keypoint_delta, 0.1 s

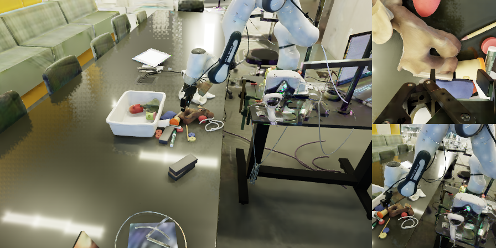R -2 732 1200, -20 98 7, -40 -2 -92, 63. Camera 833, 0 58 82, 100 0 0

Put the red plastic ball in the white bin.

R579504491519499506495501508
